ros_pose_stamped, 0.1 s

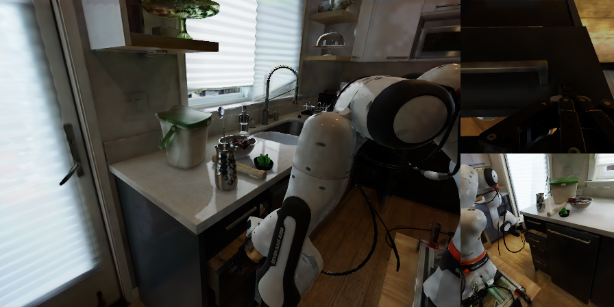R 533 232 -206, 52 0 -86, 2 100 1, 1. Camera 170 666 428, 62 -70 -36, -75 -66 1
pose: {position: {x: 0.5327, y: 0.2322, z: -0.2059}, orientation: {x: 0.013, y: 0.963, z: 0.004, w: 0.269}}
gripper: {position: 0.0005}

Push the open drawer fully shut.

pose: {position: {x: 0.5795, y: 0.2349, z: -0.2173}, orientation: {x: 0.001, y: 0.954, z: -0.001, w: 0.299}}
gripper: {position: 0.0003}
